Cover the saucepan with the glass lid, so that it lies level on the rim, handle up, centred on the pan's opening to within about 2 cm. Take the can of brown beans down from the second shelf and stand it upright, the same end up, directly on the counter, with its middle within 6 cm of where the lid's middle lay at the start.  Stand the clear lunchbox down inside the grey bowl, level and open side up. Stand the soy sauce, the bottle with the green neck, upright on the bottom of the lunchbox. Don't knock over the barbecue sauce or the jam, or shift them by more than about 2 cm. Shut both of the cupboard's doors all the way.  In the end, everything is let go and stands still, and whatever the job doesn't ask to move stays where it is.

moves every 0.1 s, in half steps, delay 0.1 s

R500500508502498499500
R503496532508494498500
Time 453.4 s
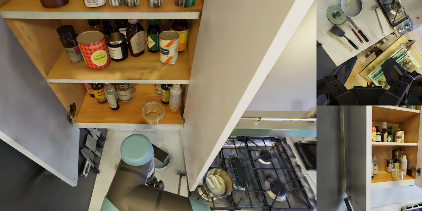C551 R487671295501600502582500443085

R507494569515488494500
R509490612523482491500
R509486654532474489500
R505482690539468485500
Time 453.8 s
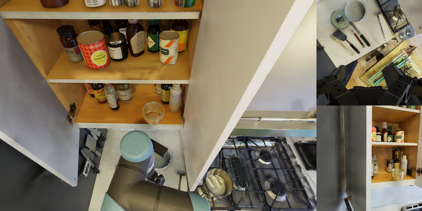C551 R488670302503600508585502447085

R498478717545464483500
R489476734550460479500
R478476742552460479500
R469476738554460478500
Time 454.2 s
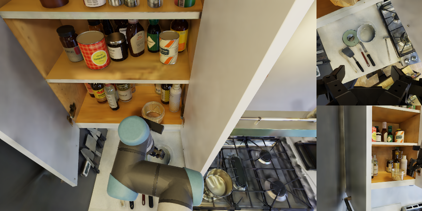C551 R488668327507596526592504460085

R461478726552460479500
R455480705548464480500
R453484676544468481500
R456488642537474485500
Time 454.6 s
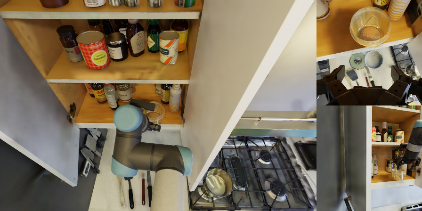C551 R484664355509587548597503476085

R465494602528480488500
R475498565517488493500
R486500537509492495500
R493502519
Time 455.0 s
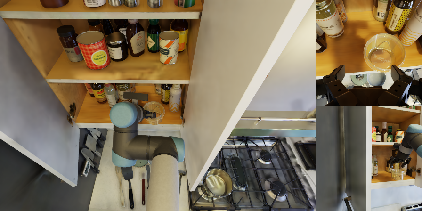C551 R480663368508580560599500485085

R496502509
R497504503
R498504501
R498504501
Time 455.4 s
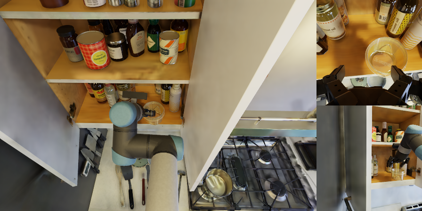C551 R479663370508579561599500487085

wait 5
R504532530
R511592582
R514626606
R513610594
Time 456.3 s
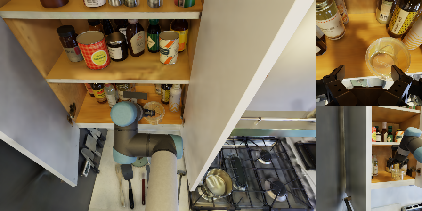C551 R480667374508579561599500487085

R511580566
R507544538
R504520520
R503508510
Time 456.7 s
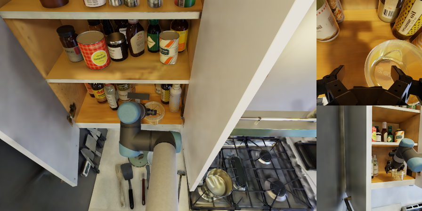C551 R481679383508579561599499487085

R502502506
hold
hold
hold
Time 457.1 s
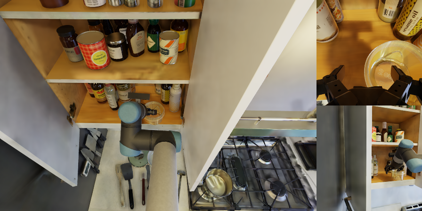C551 R481680384508579561599500487085

hold
hold
R499498498500500500460
R499498498500500500460
R499498498500500500460
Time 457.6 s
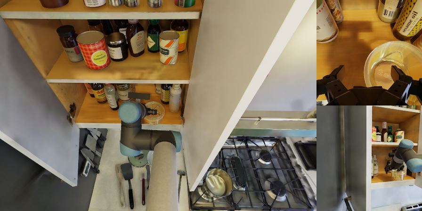C551 R481679384508579561599500487085

hold
R499498498500500500460
R500498500500500500460
R500500500500500500460
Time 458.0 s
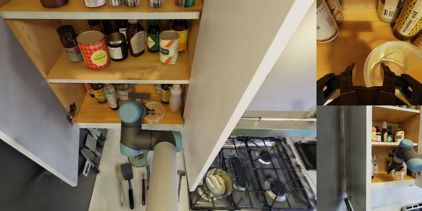C551 R481679384508579561599500487045

R500500500500500500460
R500500500500500500467
R500500500500500500480
R500500500500500500484
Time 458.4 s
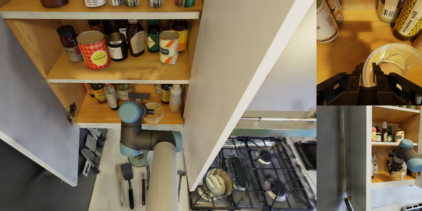C551 R481679384508579561599500487016

R500500500500500500484
R500500500500500500484
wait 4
R500492500
R500484500
R499472488
R497462476
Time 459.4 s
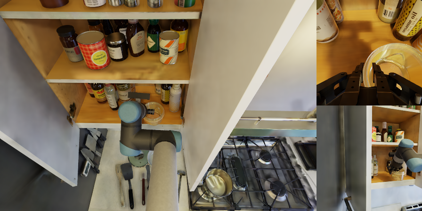C551 R481679384508579561599500487015

R493448448
R490436422
R486426394
R482416372
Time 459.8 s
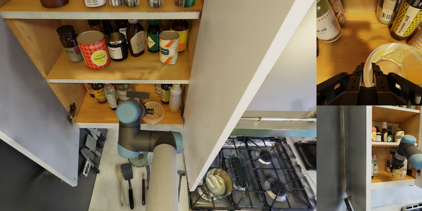C551 R480673379508579561599500487014

R481414364
R480414360
R482424374
R484434388
